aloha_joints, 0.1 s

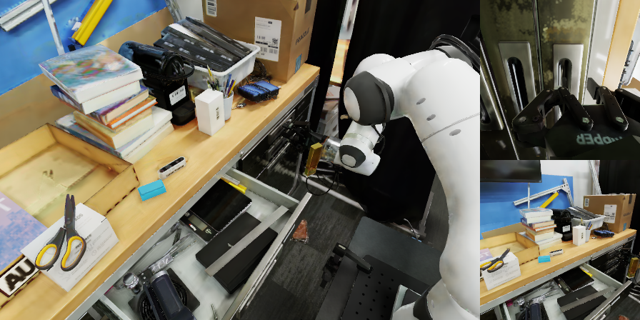R joints -35 62 -18 -100 137 91 -66, 593 -431 246, 100 4 0, 0 -1 100, 38. Camera 200 377 935, 43 -58 -69, -80 -60 0
[-0.603, 1.081, -0.323, -1.752, 2.399, 1.592, -1.160, 0.45]

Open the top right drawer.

[-0.602, 1.084, -0.319, -1.742, 2.401, 1.601, -1.158, 0.45]
